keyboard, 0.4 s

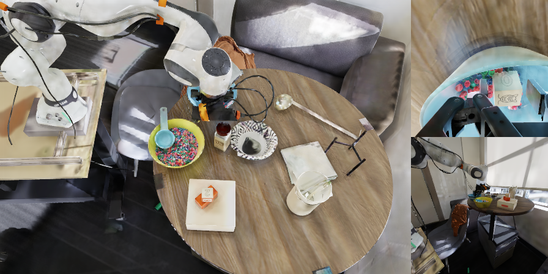R 20 804 627, -1 92 39, -100 -2 4, 49. Camera 840, 0 86 51, 100 0 0

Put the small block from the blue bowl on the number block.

> f1
